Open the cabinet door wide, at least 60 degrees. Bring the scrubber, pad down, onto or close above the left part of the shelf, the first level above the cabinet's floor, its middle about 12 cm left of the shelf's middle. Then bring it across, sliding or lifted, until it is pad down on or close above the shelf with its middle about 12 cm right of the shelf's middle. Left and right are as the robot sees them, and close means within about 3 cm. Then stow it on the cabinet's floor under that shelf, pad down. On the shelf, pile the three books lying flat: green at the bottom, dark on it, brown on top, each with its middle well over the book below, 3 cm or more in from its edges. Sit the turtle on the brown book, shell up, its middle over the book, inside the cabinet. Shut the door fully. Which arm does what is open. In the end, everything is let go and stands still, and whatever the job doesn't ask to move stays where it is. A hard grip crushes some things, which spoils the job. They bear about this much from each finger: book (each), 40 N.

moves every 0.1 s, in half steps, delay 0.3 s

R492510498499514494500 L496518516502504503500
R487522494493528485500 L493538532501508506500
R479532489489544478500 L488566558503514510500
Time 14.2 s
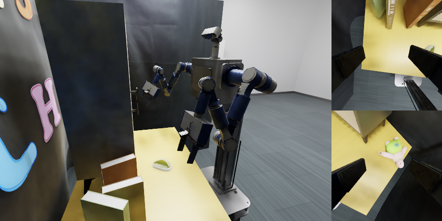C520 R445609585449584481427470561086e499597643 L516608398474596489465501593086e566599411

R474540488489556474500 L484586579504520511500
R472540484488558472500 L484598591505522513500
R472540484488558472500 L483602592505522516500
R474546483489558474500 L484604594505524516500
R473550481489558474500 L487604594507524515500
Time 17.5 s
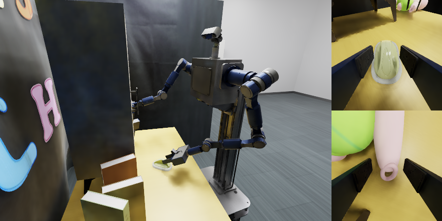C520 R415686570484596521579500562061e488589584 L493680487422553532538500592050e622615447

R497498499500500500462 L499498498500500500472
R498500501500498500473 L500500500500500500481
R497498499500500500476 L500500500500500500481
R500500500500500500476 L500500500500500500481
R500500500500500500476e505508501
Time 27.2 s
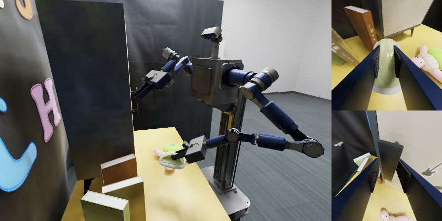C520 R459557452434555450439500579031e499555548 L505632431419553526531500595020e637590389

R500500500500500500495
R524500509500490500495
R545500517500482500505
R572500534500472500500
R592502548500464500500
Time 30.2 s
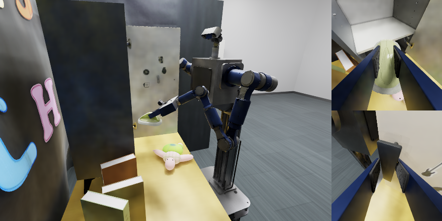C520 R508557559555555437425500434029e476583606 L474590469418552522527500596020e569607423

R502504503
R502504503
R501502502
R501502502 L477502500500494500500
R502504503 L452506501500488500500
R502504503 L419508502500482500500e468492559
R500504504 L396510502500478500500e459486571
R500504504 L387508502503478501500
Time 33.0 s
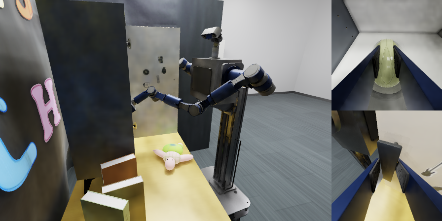C520 R508557559555555437425500434029e476583608 L409598469418552478474500597020e537576458

R502504503 L481498586500532500500
R502504503 L480496584500532500500
R501502502 L480496584500532500500
R501504502 L486494567501524502500
R502504503 L488494549501518502500
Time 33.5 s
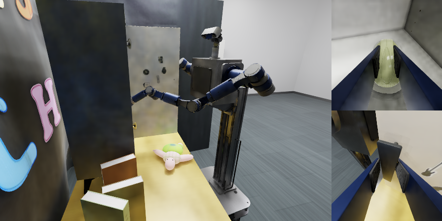C520 R508557559555555437425500434029e476583608 L404599494415553506508500600020e534570459

R500504504 L493498523500510500500
R500504504 L498494508
R502504503
R502504503
R502504503
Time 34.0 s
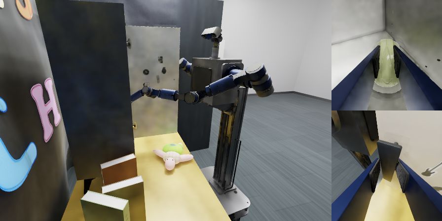C520 R508557559555555437425500434029e476583608 L401599507418553521525500597020e532562461

R502504503
R502504503
R500502504
R500504504 L513498490
R502504503 L526496482
R502504503 L548500464501502497500
R502504503 L563500453501506497500
R502504503 L577502442500506500500
R502502503 L588500433500506500500
R502502503 L599500436501506497500
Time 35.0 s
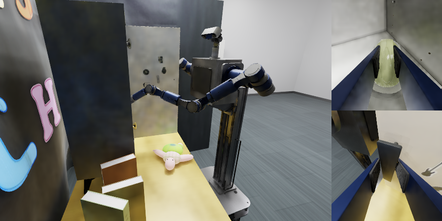C520 R508557559555555437425500434029e476583608 L408596502418552523527500596020e536574456

R500504504 L602498441501506497500
R502504503 L617502453500506500500
R502504503 L630504464
R502504503 L639508475499504498500
R502504503 L640508481499506498500
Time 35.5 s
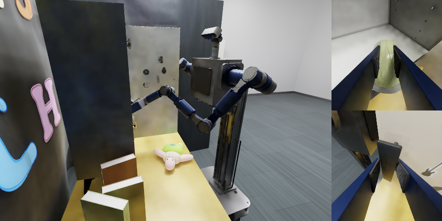C520 R508557559555555437425500434029e476583608 L433594487419552528532499595020e549594441

R502502503 L610550478
R501502502 L579590476500498500500e624558500
R500504504 L538624475499494498500e622548513
R500504504 L508640479501492497500
R502504503 L497644476499492498500
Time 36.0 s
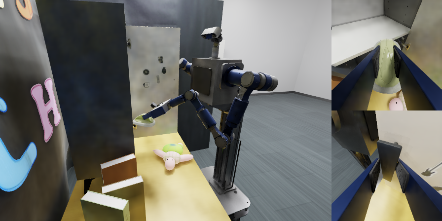C520 R508557559555555437425500434029e476583608 L463597481420551531535500593020e569608433

R502504503 L497642476500492500500
R502504503 L465618484500492500500
R502504503 L435592492500494500500
R502504503 L403542502501494502500
R502504503 L387512509500494500500
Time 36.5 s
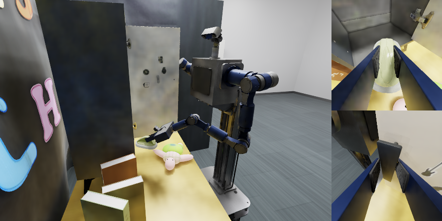C520 R508557559555555437425500434029e476583608 L466632475418552525529500596020e594616434

R502502503 L377496513500494500500
R502502503 L381498511500494500500
R499504503 L392498511
R499504503 L404500511501496502500
R502504503 L430506507
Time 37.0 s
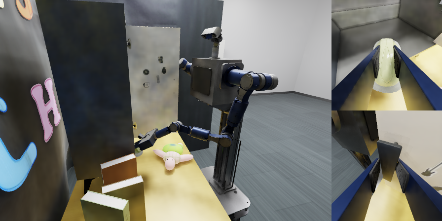C520 R508557559555555437425500434029e476583608 L439646475418554519523500597020e574610443

R502504503 L452508510
R502504503 L468514505
R502504503 L471510506
R502504503 L483504503500500500527
R502504503 L496498500500500500527
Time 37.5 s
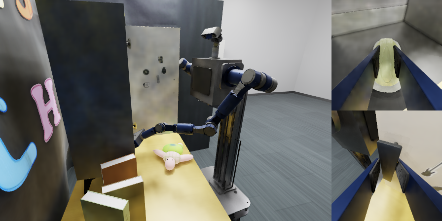C520 R508557559555555437425500434029e476583608 L421649477417553518521500598020e556599450

R500504504 L500500500500500500510
R500504504
R502504503
R502504503
R502504503
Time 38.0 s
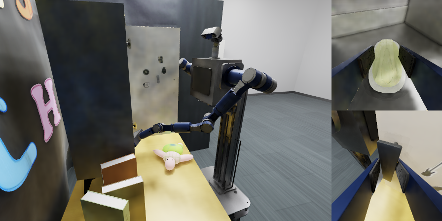C520 R508557559555555437425500434029e476583608 L417649478417553518521500598046e554597451

R502504503
R502504503
R500504504
R500504504
R502504503
R502504503
R502504503
R502504503 L524490493
R502504503 L547480488
R502502503 L587492483500498500500
R500504504 L614496481
R500504504 L636516477498498501500
R502504503 L640522477499496505500
R502504503 L644524468
R502504503 L639512459497498499500
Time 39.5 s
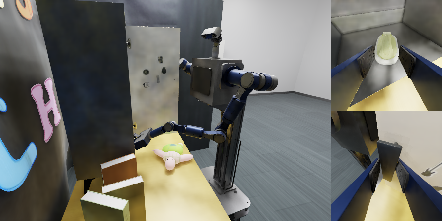C520 R508557559555555437425500434029e476583608 L437645474416551517520500598046e572609446

R502504503 L599482424494500490500
R502504503 L560456394492502484500
R502502503 L529432380491506485500
R502502503 L520430381489506481500
R500504504 L515426377489506481500
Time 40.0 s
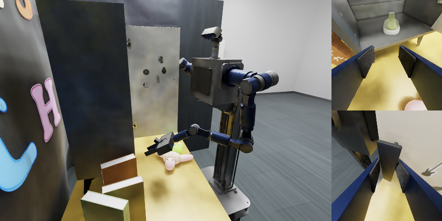C520 R508557559555555437425500434029e476583608 L468645460417554514518502598046e601616434

R502504503 L515426377490506480500
R502504503 L514426375490506480500
R502504503 L514424375490506483500
R502504503 L512430372491506485500
R502504503 L509434371492504484500
